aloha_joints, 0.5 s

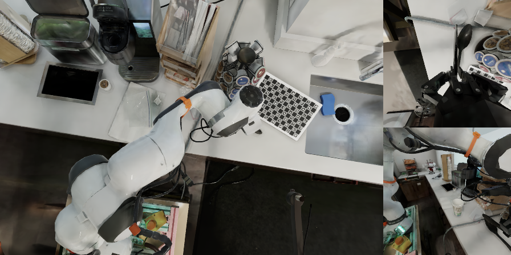R joints -14 25 -31 -98 13 121 49, 495 -440 142, -1 -4 -100, 99 -15 0, 21. Camera 276 -288 1127, 17 2 -99, 13 -99 0
[-0.245, 0.434, -0.548, -1.706, 0.226, 2.109, 0.859, 0.23]

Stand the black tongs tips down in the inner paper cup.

[0.081, 0.024, -0.630, -2.026, -0.468, 2.214, 1.420, 0.00]
